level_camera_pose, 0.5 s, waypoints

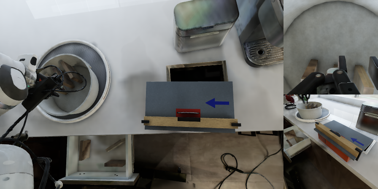R -480 702 157, 8 99 -6, -75 2 -67, 32. Camera 881, -16 97 18, 99 16 0
R380675289508599494425502433032

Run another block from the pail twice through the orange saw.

R371676307503600496418500443032
